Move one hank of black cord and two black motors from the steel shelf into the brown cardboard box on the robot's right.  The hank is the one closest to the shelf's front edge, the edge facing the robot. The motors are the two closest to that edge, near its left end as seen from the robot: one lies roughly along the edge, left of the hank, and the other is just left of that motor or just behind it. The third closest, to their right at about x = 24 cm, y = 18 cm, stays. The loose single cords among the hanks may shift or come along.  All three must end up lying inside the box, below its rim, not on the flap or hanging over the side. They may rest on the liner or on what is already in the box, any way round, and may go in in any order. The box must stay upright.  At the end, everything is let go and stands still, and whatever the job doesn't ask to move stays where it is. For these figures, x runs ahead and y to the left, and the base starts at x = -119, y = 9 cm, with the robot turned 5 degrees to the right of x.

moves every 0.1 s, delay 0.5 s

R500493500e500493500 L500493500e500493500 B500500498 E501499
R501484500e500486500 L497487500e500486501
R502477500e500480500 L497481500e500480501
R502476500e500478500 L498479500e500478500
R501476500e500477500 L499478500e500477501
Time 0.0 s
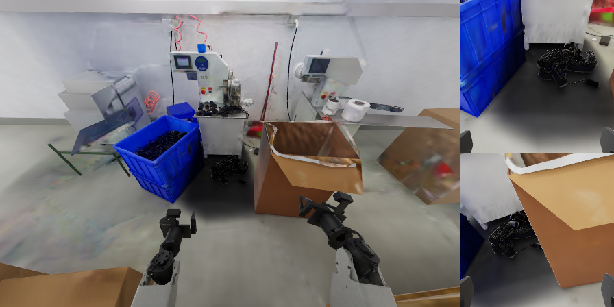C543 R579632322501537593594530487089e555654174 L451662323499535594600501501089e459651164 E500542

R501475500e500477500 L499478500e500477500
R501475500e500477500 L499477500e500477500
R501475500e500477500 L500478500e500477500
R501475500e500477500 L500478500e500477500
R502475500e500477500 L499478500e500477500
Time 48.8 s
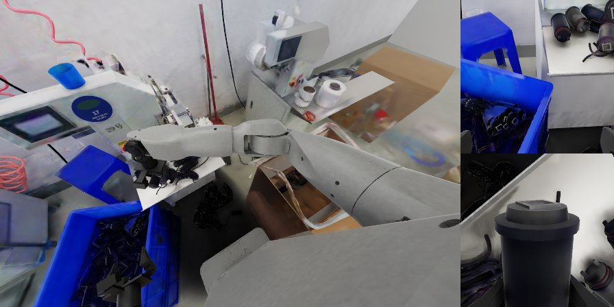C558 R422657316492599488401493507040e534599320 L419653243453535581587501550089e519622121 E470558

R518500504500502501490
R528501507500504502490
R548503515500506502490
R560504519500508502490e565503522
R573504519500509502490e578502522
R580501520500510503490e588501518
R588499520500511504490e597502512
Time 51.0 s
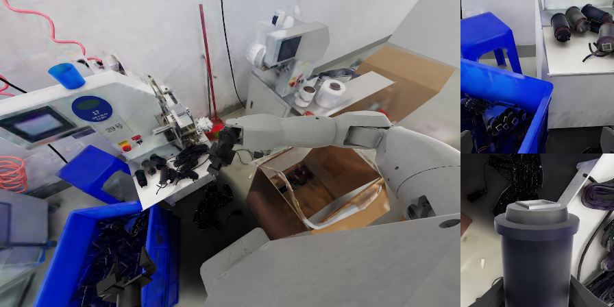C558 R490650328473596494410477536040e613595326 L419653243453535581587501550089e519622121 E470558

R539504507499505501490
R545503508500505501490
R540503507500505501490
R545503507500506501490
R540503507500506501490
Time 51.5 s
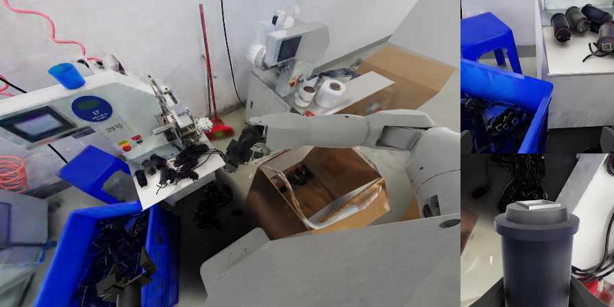C558 R507649332468595496414473543040e632587319 L419653243453535581587501550089e519622121 E470558

R544504506500506501490e533475476
R539503507500505501490
R546506505499506501490e531469476
R545508503499506500490
R549507505499507500490
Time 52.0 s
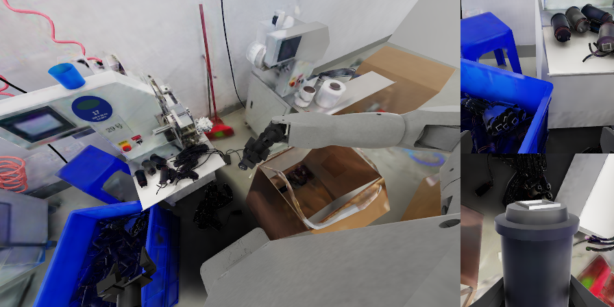C558 R525649334464593498419470551040e648577311 L419653243453535581587501550089e519622121 E470558

R540504504499505500490
R549506505499505498490
R539505505500504498490
R551507505500505496490
R537506503499504497490
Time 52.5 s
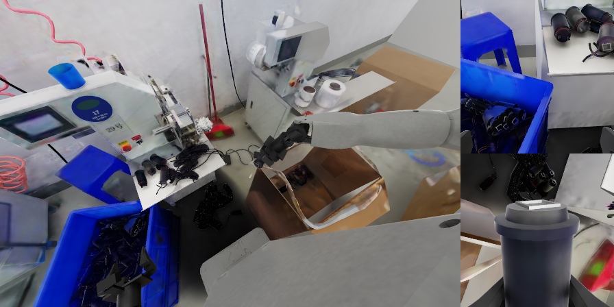C558 R543649337460592502426467559040e661563301 L419653243453535581587501550089e519622121 E470558

R550509503498506496490
R564512505499508496490
R577518505499510494490
R582523502498511492490
R572532498497512494490e501475492
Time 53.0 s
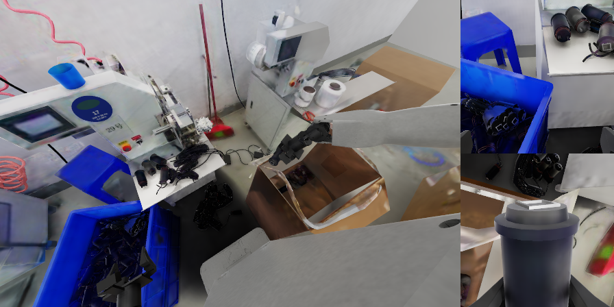C558 R561649339461592505431467564040e668549293 L419653243453535581587501550089e519622121 E470558

R566539495497513494490e499486498
R559556489495512493490
R554567484493510491490
R534571482491506492490
R517571482491502493490
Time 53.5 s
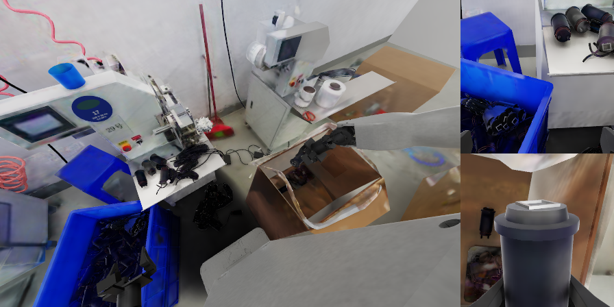C558 R591656341468595508439473575040e672536285 L419653243453535581587501550089e519622121 E470558

R506569485491500494490
R502547488494500496490
R501546488495500496490
R502533490496499497490
R507543492495500495490
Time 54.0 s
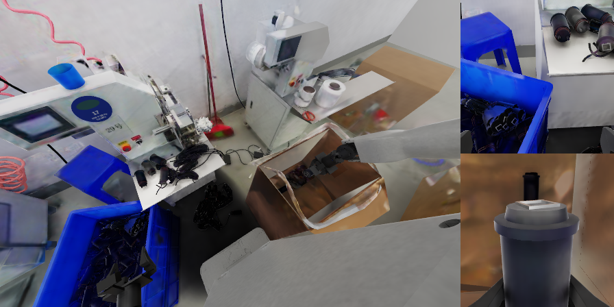C558 R615683336481598504450487586040e671541288 L419653243453535581587501550089e519622121 E470558

R501534490495500497490
R498545487495500497490
R498535488496500498490
R503544490495500496490
R501535489495499496490
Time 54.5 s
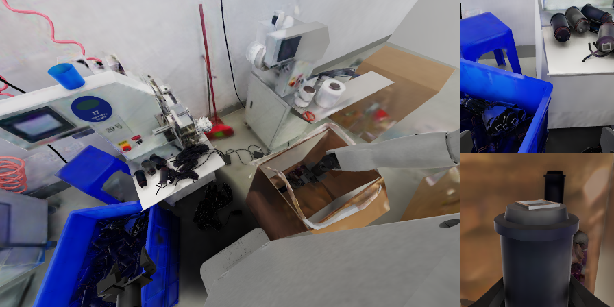C558 R615704333487599496450497587040e667561293 L419653243453535581587501550089e519622121 E470558

R502542490496500496490e486541495
R499534489496500497490e489534494
R502547485495500496490e483544493
R504538484495500497490
R500542483494500497490
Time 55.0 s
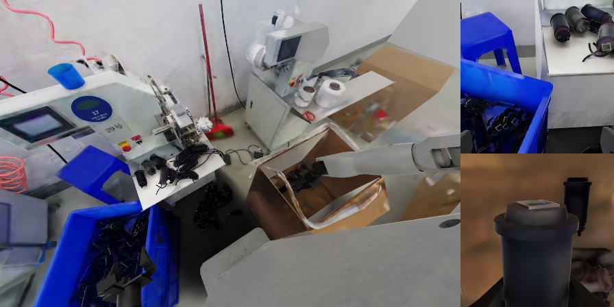C558 R614722329492599489451506587040e662576294 L419653243453535581587501550089e519622121 E470558

R499529489495499498490
R505536494498500497490
R501541492
R503546493
R499546488
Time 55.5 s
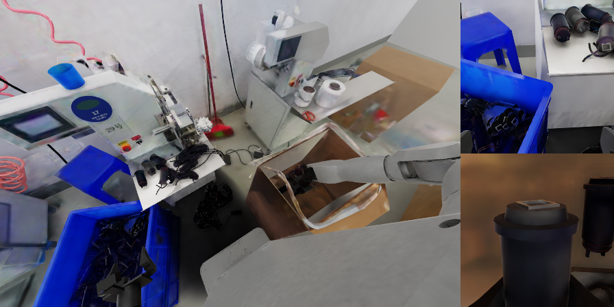C558 R613739325496598483452513587040e655593293 L419653243453535581587501550089e519622121 E470558

R497535489
R499526491
R502513495
R507505499
R509501500
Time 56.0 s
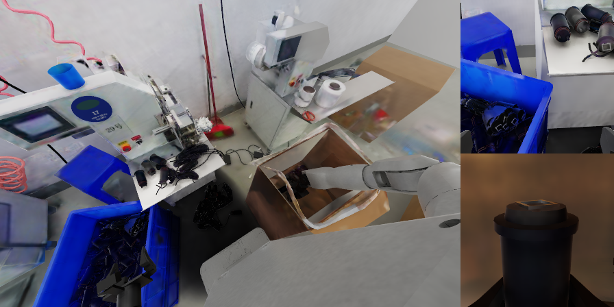C558 R616757323499598480453517587040e646607291 L419653243453535581587501550089e519622121 E470558

R509501500
R508501499
R508501499
R507501500
R504501501
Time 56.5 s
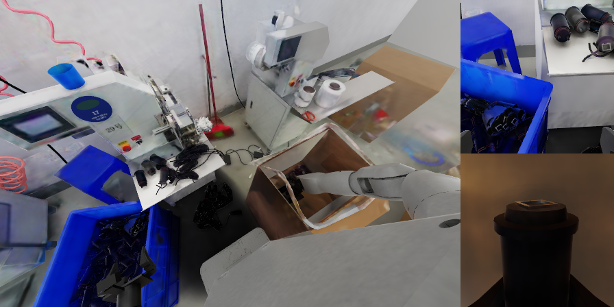C558 R611765319497598479452517586040e639615289 L419653243453535581587501550089e519622121 E470558

R502502500
R500502499
R499502499
R499502499
R499502500
R499502499
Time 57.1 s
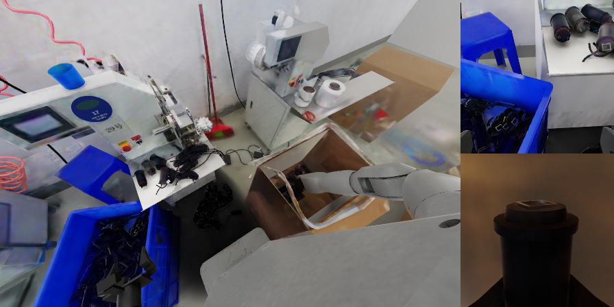C558 R613765320498598479452517586040e640615289 L419653243453535581587501550089e519622121 E470558

R499502499
hold
R500501500500500500523
R500501500500500500523
R500501500500500500521
R500502500500500500505
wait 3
R500495501
R499489502
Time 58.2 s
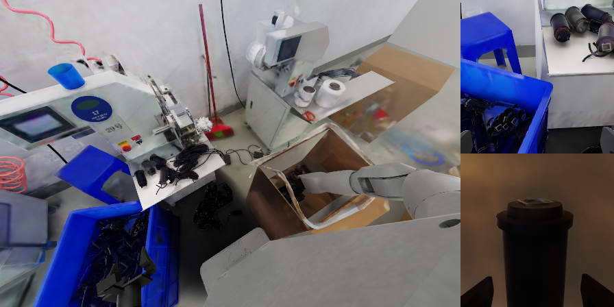C558 R613765320498598479452517586061e640615289 L419653243453535581587501550089e519622121 E470558

R501476505
R504466507
R506454510
R506466510501501500500
R505461511502502501500
R506454511503503503500
R498461506502502504500
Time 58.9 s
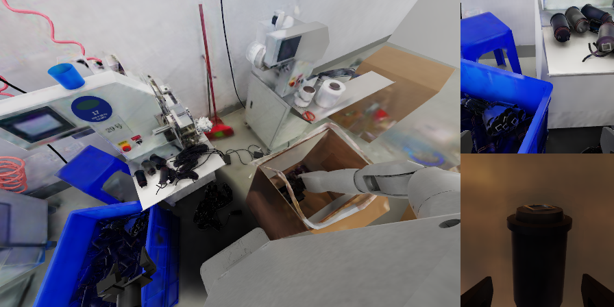C558 R612760320498598479451518585062e644610290 L419653243453535581587501550089e519622121 E470558

R506459511504503504500
R509471508503503502500
R507461505502502504500
R506471508502502503500
R501461507503502505500
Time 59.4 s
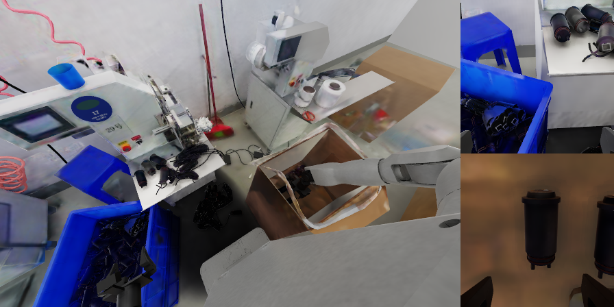C558 R611739323495598480452515587062e655594293 L419653243453535581587501550089e519622121 E470558

R505471508503502503500
R506461508503503504500
R506471508503503503500
R503461507503502504500
R504471508502502502500
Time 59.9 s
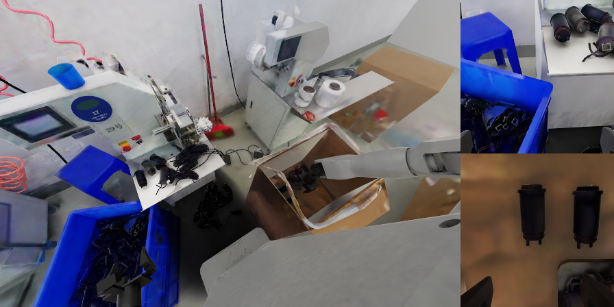C558 R613723327488598485455508589062e662578293 L419653243453535581587501550089e519622121 E470558

R500461508503503505500
R502471509503503504500
R500460508504502505500
R502471509503502502500
R493458509504503506500
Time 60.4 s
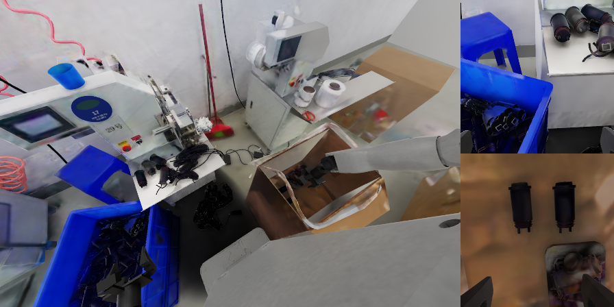C558 R614706330481598491458500591062e667562292 L419653243453535581587501550089e519622121 E470558

R490448513506504508500
R489459509504503506500e498462499
R489458512503505504500e496462500
R480453511503508507500
R464453498499509509500
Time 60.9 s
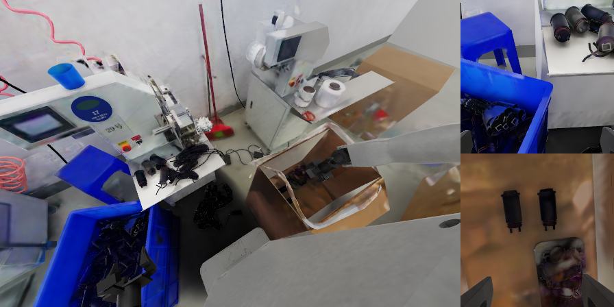C558 R614690332474597496462493592062e670546291 L419653243453535581587501550089e519622121 E470558

R458455502498510508500
R447461509500510508500
R439467508500510509500
R435479500499509509500
R431486498499508508500
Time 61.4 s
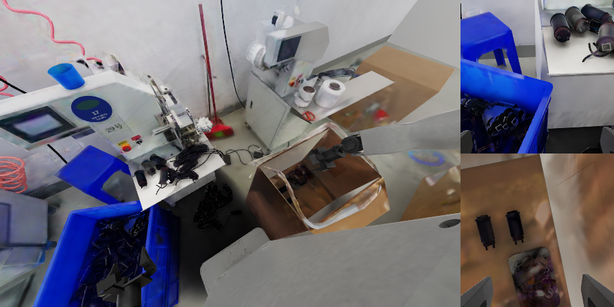C558 R604667338461592506473483595062e669530289 L419653243453535581587501550089e519622121 E470558

R428493495499507508500
R427495494499506508500
R434499493498505506491
R452500494498503504491
R457500495498503503494
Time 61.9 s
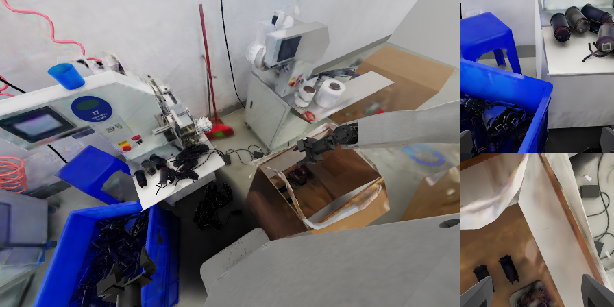C558 R579651341452587513493482598062e669529289 L419653243453535581587501550089e519622121 E470558

R466501496499503502500
R462500499499504502500
R464501495498503501500
R449502493496504500500
R436503492496505500500
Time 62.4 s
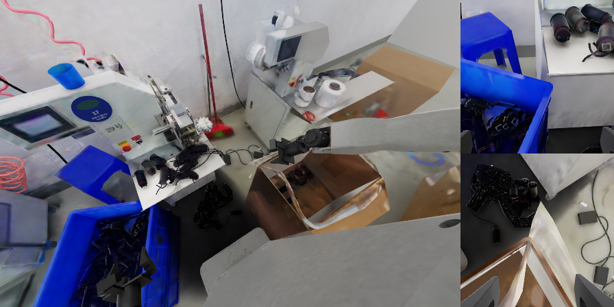C558 R550650338446583515504484599052e667552295 L419653243453535581587501550089e519622121 E470558

R422505492495507500500e447593516
R411508489494507500500e432601517
R402511487493508499500e418596524
R391512485493508499500e404580537
R380512483493508498500e390566548
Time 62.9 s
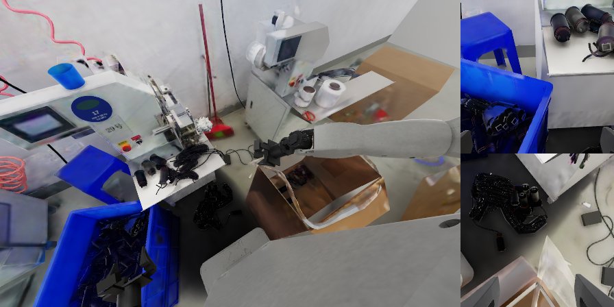C558 R535651337449584517510486599052e661569299 L419653243453535581587501550089e519622121 E470558

R372513480493508498500e378552555
R365511481494507497500e367546555
R364511481495507496500e363540551
R364512479495506496500e360536544
R372511477495505496500e367528538
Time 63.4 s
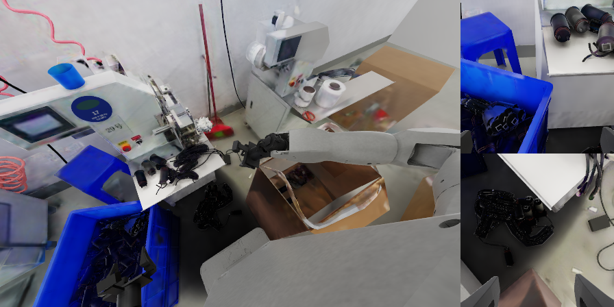C558 R514655336451585517519491598052e646592305 L419653243453535581587501550089e519622121 E470558

R382510478496504496500e375520532
R400507480497503496500e393510529
R418504483498502497500e411500526
R440500488e435497520
R461495494e460496512
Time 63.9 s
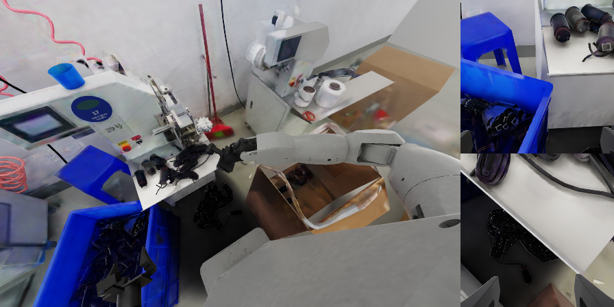C558 R488660333452587516528498596052e621604315 L419653243453535581587501550089e519622121 E470558

R483492500
R498496503
R503503505
R502503503
hold
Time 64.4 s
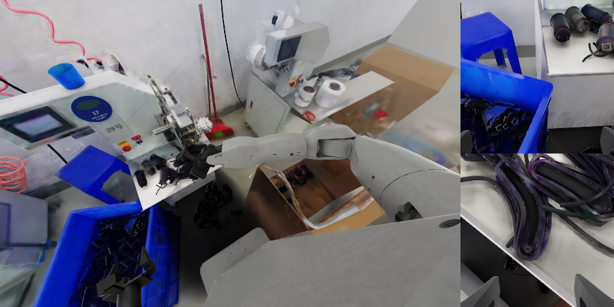C558 R461664327457589514531500595052e594608323 L419653243453535581587501550089e519622121 E470558

hold
hold
R498507502
R495513503
R491523504500501499500e486494507
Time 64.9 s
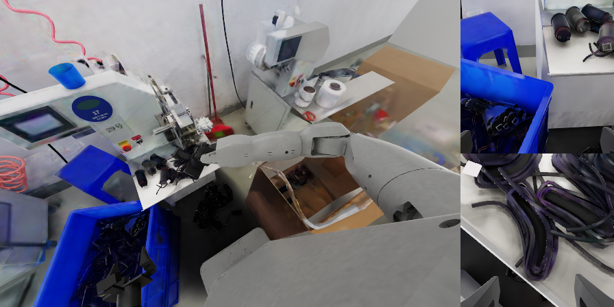C558 R457661328455588514530500595052e590607325 L419653243453535581587501550089e519622121 E470558

R488530504e482492508
R486524503499501500500
R485511507
R490510504e488492507
R494514500e489490508
R495511502
R492507504
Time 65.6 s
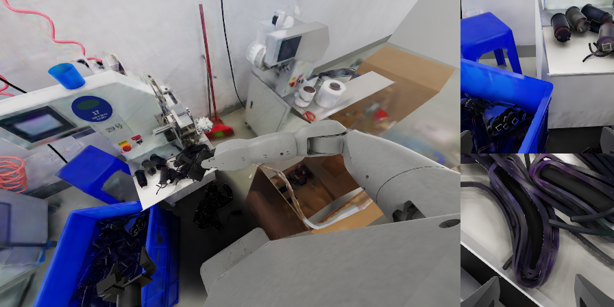C558 R458674329459590514532500595052e587605326 L419653243453535581587501550089e519622121 E470558

R495509501
R496509498
R498507497e495498503
R498505498e495497503
R498504498
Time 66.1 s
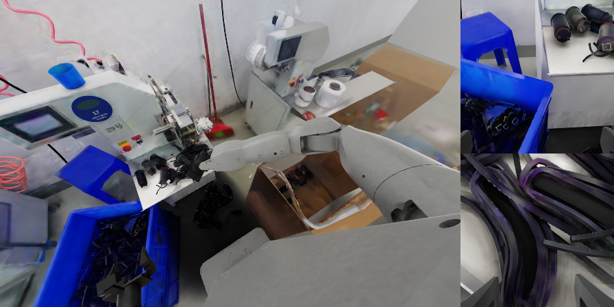C558 R455680331458589515534500594052e583604328 L419653243453535581587501550089e519622121 E470558

R498503499
R498503497500499500495
R498502497500499500495
R498502497500500500490
R499501498500500500490
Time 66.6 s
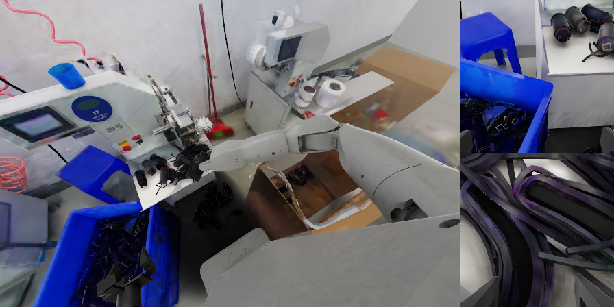C558 R454681333457589516534499594052e582603329 L419653243453535581587501550089e519622121 E470558

R499501498500500500490
R500502499500500500490
R500502500500500500490
R500501500500500500490
R500501500500500500490
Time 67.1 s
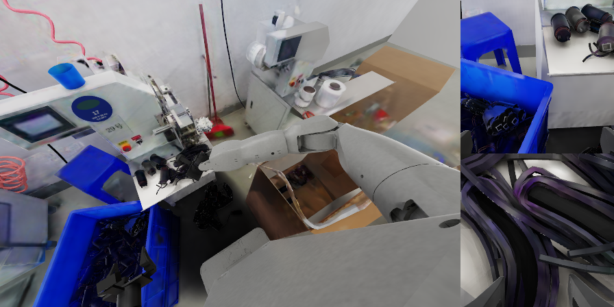C558 R454682332457589516533499594041e581603329 L419653243453535581587501550089e519622121 E470558

R500501500500500500490
R500502500500500500495
R500501500500500500495
R502496499500500500495
R505491499500500500505
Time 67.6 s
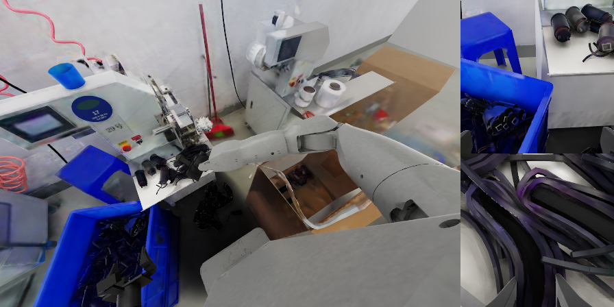C558 R453681332457589516533499594025e581603329 L419653243453535581587501550089e519622121 E470558

R507484498
R508480499
R512472499
R514467501
R518460508
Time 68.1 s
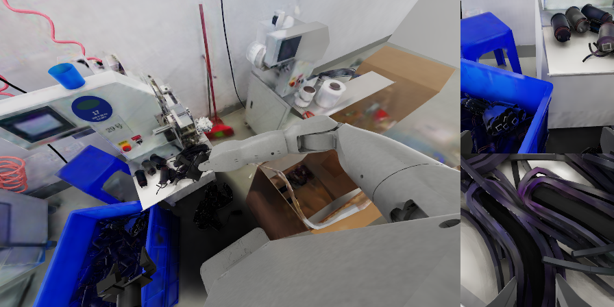C558 R453681331457589516533499594025e581602329 L419653243453535581587501550089e519622121 E470558

R521458514e524471513
R523463521e524468514
R520466527
R516477521
R512485514
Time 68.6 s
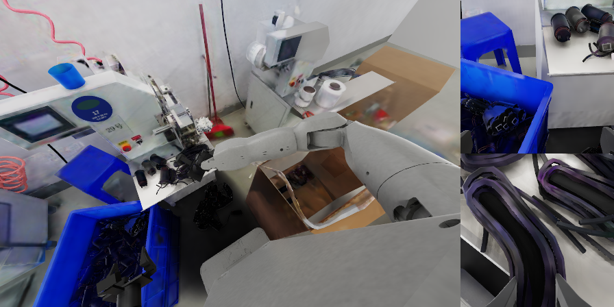C558 R459670327457589514532501595025e587599330 L419653243453535581587501550089e519622121 E470558

R505493505e505488505
R501496502e501491504
R498495503
R498496502
hold
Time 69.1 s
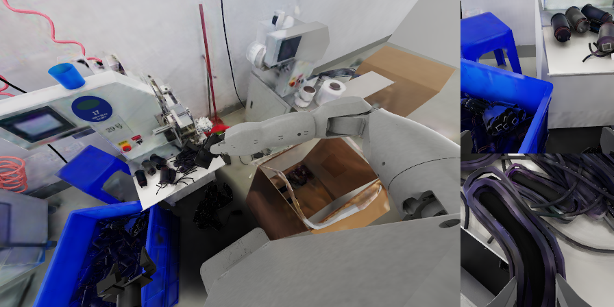C558 R468656335457589516533499594025e597588334 L419653243453535581587501550089e519622121 E470558

hold
hold
hold
hold
hold
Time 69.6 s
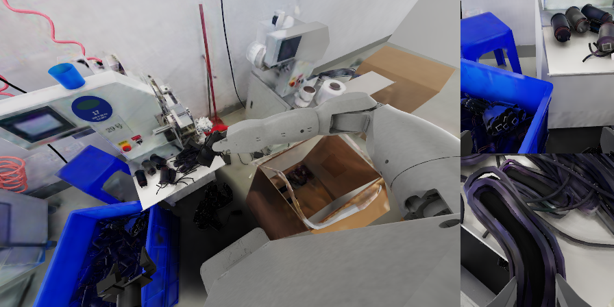C558 R469655336458589516533499594025e598585335 L419653243453535581587501550089e519622121 E470558

hold
hold
R505501500500499500490
R509501500
R521500502501498500490
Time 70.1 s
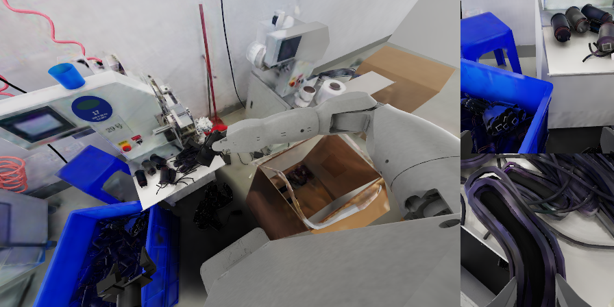C558 R469654336458589516533499594025e599585335 L419653243453535581587501550089e519622121 E470558

R534500507503498500490
R550498509504497501490
R560498508504496501490
R571497509505495501490
R577495511505495501490e577479469
R584494510506494502490e582477459
R592496509506493502490e587473449
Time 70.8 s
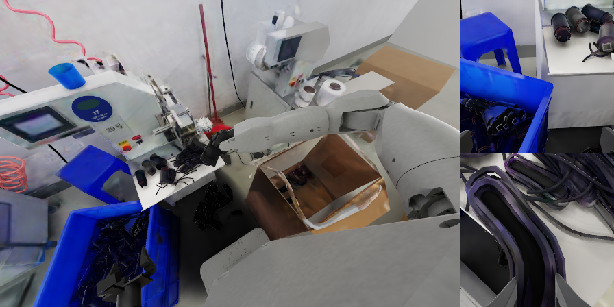C558 R476652335455588514529499596024e607582334 L419653243453535581587501550089e519622121 E470558

R601499507507492502490e591468440
R610500505507490502490e593462430
R618499506508489502490e593455421
R626499506509487502490e590447414
R635503504509486499490e585441410
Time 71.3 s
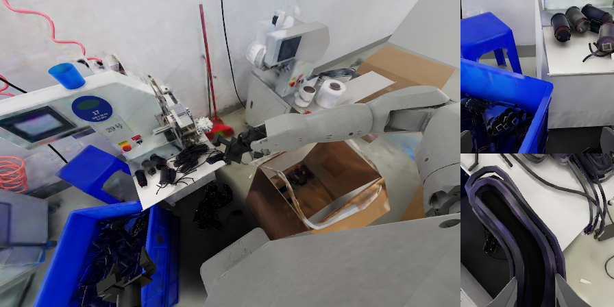C558 R500648338450585516521494598024e631574325 L419653243453535581587501550089e519622121 E470558

R643504502508485497490e578436407
R650507501507484494490e570432408
R656510499506484490490e561430411
R661517496505482487490e551430417
R663522494504482485490e542432425
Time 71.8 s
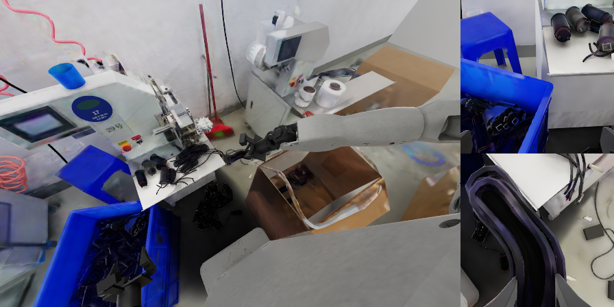C558 R524647341445582517514489598024e653565310 L419653243453535581587501550089e519622121 E470558

R661532493503481482490e531439437
R656540491503480480490e522447451
R637554487502481479490e511465473
R610564485501483480490e502485494
R570573482497489488490
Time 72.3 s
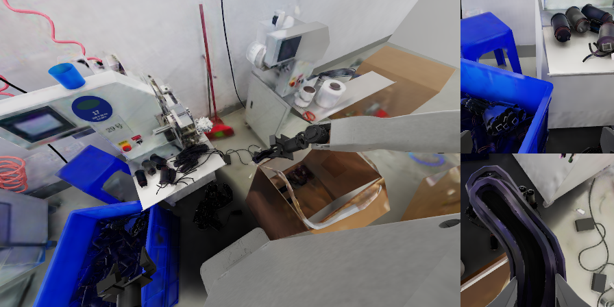C558 R553648342443581515501483598024e669552292 L419653243453535581587501550089e519622121 E470558

R535578479493494497490
R507577479492498502490
R493573483493500504490
R485571485494501504490
R483572484494501504490
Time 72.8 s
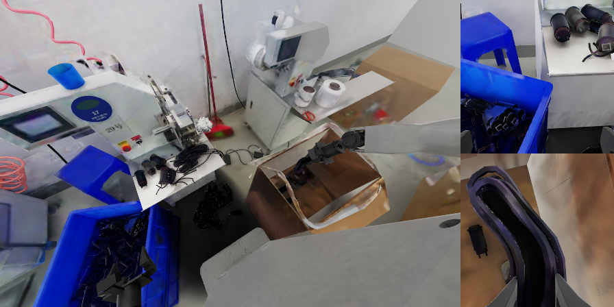C558 R604665341461592508473480594024e675539279 L419653243453535581587501550089e519622121 E470558

R480574482493501503490
R480577479493501503490e474567513
R477579479493501504490e471572507
R476588476493501504490e466581502
R481597472492502503490e461587498
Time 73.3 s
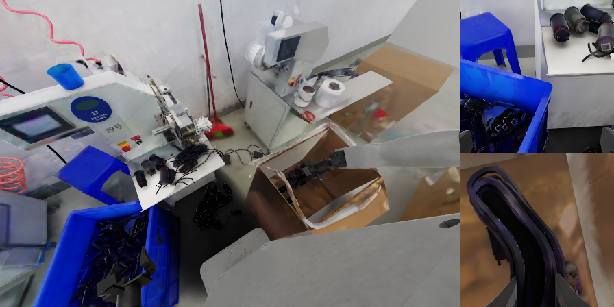C558 R606698334458591497471489595025e669557291 L419653243453535581587501550089e519622121 E470558

R480599468491502503490e457587494
R475593467492501503490e455585491
R475586473495501503490e454579488
R478580478497501502490e454573486
R482574479e455567484
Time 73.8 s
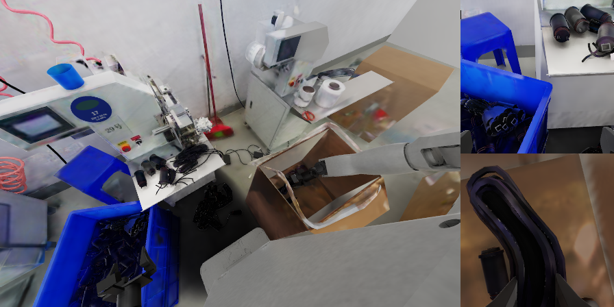C558 R599722332454588493473494596025e659578297 L419653243453535581587501550089e519622121 E470558

R487560480e462554485
R488547482e469542487
R492527487e482524492
R498510493
R502503498
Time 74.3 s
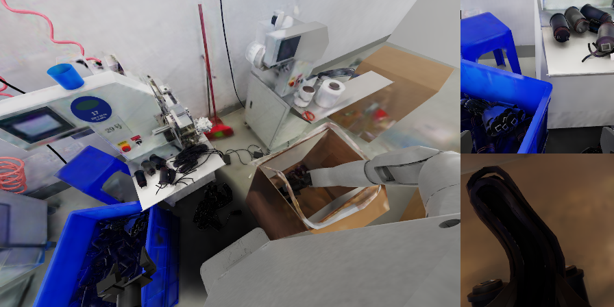C558 R593749325451586488474498596025e646602296 L419653243453535581587501550089e519622121 E470558

R509503502
R508502501
R505502499
R504502499
R502502500
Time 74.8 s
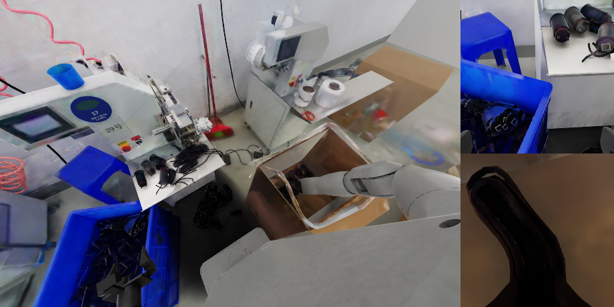C558 R586763319449585486474500597024e636616292 L419653243453535581587501550089e519622121 E470558

R501502500
R500502500
R500502499
R500502499
hold
